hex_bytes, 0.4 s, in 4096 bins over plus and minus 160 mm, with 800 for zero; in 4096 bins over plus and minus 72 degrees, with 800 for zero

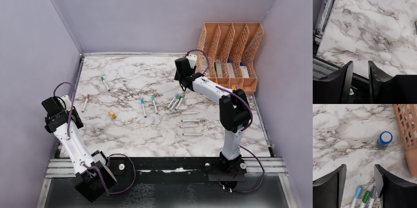R 158 837 649, 13 58 80, 98 6 -20, 47. L -382 807 324, -23 87 45, 89 0 46, 25. Camera 959, 0 88 48, 100 0 0

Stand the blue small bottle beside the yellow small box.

8C88E38E37C7802840775800800800800800800B5F
